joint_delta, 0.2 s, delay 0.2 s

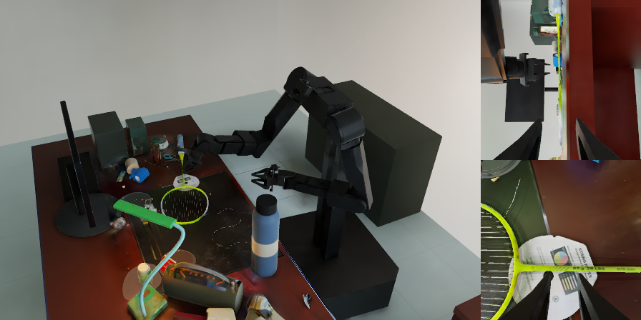R joints -37 1 20 -77 -3 -28 80, 700 -144 59, 54 -7 -84, -16 -99 -2, 26. L joints -15 -6 -44 102 -96 3 -20, 398 -54 11, 91 -42 0, 0 0 -100, 33. Torso joints 100. Base. Camera 967 1516 1252, -25 -79 -56, -95 31 0

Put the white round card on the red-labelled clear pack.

R528512511479495495476501 L500500500500500500500501 B500500500
